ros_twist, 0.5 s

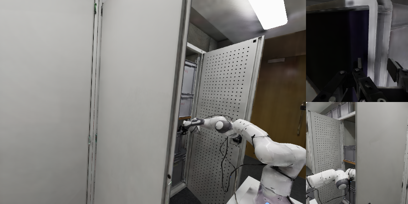R 900 -274 324, 72 1 -69, -69 1 -72, 47. Camera -48 903 832, 80 -59 -9, -58 -81 9

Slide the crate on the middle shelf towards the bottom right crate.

twist: {linear: {x: 0.001, y: -0.001, z: 0.000}, angular: {x: 0.00, y: 0.00, z: 0.00}}
gripper: {position: 0.046}
